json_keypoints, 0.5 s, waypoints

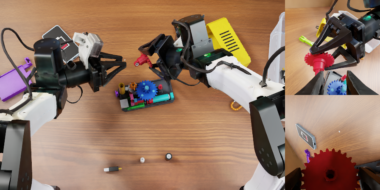R 394 3 95, 32 69 -65, -50 -46 -74, 63. L 356 78 152, 37 -90 -24, -79 -44 43, 23. Camera 19 35 906, 31 -2 -95, -1 -100 1
{"right": {"points": [356.1, -79.8, 172.7, 414.9, 22.4, 125.4, 373.8, -16.0, 64.4]}, "left": {"points": [311.2, 185.5, 180.3, 338.5, 68.2, 161.3, 372.8, 87.3, 142.6]}}

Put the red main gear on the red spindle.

{"right": {"points": [330.2, -86.5, 185.1, 388.3, 14.6, 150.1, 365.1, 7.9, 116.7]}, "left": {"points": [311.4, 185.0, 180.4, 338.9, 67.7, 161.4, 373.6, 87.2, 142.5]}}
